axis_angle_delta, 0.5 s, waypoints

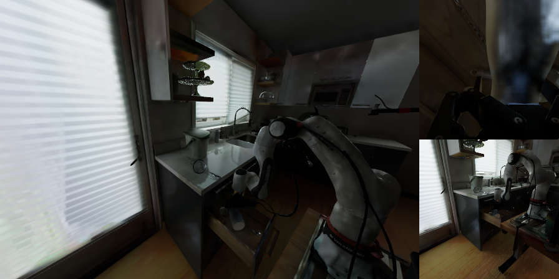R 480 63 -271, 8 -1 -100, 50 86 3, 88. Camera 63 627 469, 76 -58 -29, -60 -80 3

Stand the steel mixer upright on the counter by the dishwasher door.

position: 0.3 0.4 0.2; rotation: 0.90 -0.43 -0.05 1.6; gripper: 4.9
